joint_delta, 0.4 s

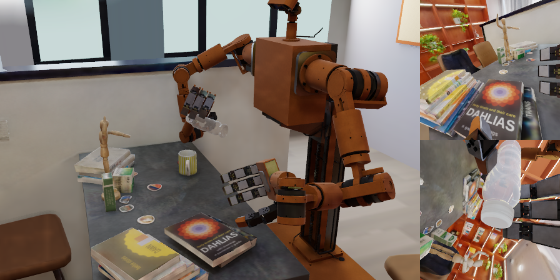R joints -30 75 99 69 54 140 126, 319 -136 236, 42 72 -55, -65 -18 -74, 38, tips -130 -50 135, -157 -112 124, -116 -126 125, -89 -148 113. L joints -97 -54 -117 86 -105 -135 -22, 406 425 149, 93 1 -37, 12 -95 29, 121, tips -132 38 143, -217 178 106, -191 208 105, -161 232 94. Camera 847 1412 761, -32 -88 -34, -94 34 0

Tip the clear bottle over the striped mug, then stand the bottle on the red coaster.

R485489502504508523496499t501501501i500500501m500500500r500500500 Lt500500500i501499501m500500500r500500500
